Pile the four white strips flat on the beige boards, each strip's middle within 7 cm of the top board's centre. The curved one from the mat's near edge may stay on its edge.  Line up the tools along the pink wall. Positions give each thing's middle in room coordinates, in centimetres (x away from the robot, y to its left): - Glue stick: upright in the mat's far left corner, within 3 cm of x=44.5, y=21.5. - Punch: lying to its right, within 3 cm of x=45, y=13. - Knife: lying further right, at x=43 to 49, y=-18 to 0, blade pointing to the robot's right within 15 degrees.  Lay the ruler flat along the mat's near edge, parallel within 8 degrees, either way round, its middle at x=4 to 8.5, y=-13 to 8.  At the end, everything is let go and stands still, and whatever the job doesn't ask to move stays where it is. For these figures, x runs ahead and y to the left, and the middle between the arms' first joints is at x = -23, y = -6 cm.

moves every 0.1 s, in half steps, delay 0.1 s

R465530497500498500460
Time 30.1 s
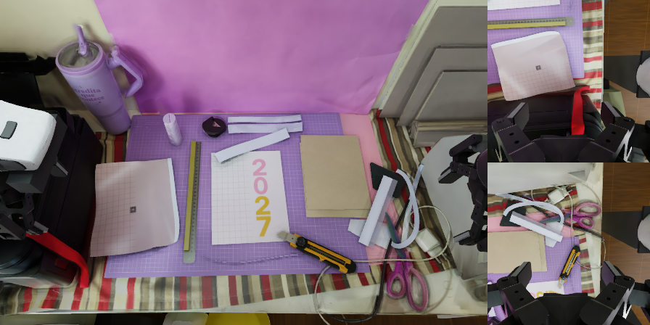C562 R582616292500600500496500400085e578533174 L430619296501600498497498400085e425532179

R429562494500496500460
R396590493500494500460
R379608491500492500460
R377614489498492500467
R379614491498494500477
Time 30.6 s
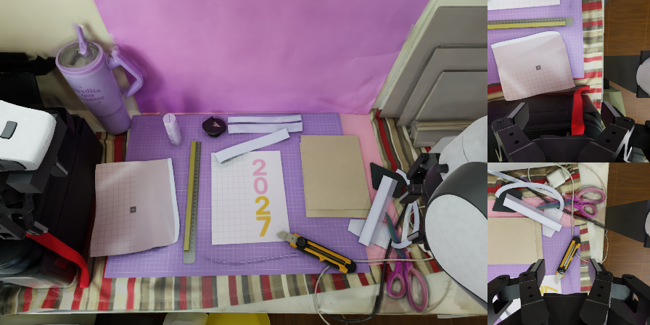C562 R568626291501600501500501400048e579532176 L430619296501600498497498400085e425532179

R379614491498494502486
R380614493498494502500
R380614493496494503500
R378616493496496501500
R378616493496496501500
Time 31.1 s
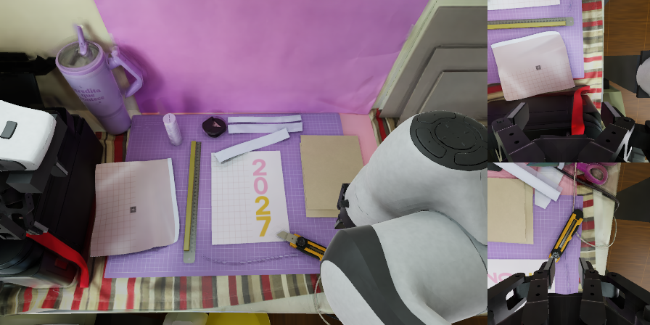C562 R547645290501600502506502400030e578528188 L430619296501600498497498400085e425532179

R376618492494496501500
R374618492495494503500
R371616497493494504500
R371616501495494503500
R374618502495494503500
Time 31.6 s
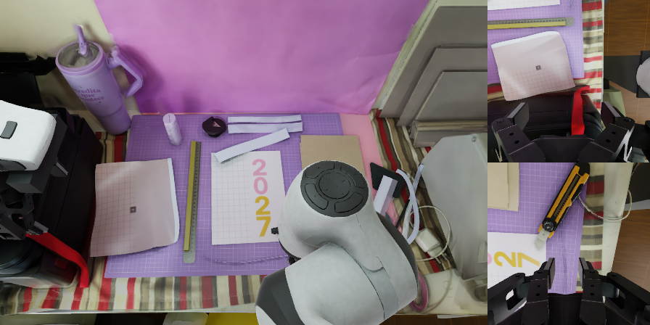C562 R526664287501600503511503401030e570525210 L430619296501600498497498400085e425532179

R396616503493496504500
R419614503493498504500
R448584505493502504500
R469556507495502503500
R481530508
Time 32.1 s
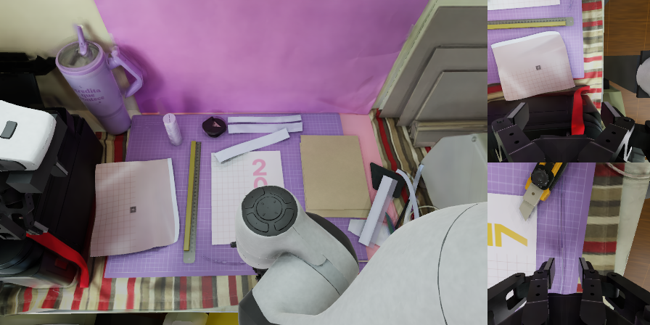C562 R512681286501600501514501401030e564530235 L430619296501600498497498400085e425532179

R486514509
R488506509
R489506506
R491508504
R494508501
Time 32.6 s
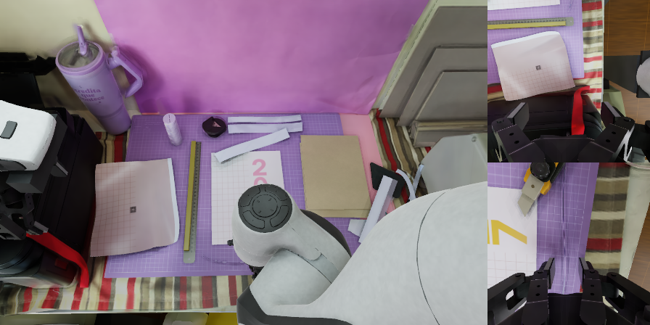C562 R510683287500600500514500401030e563531239 L430619296501600498497498400085e425532179

R498508500
R500504500
hold
hold
hold
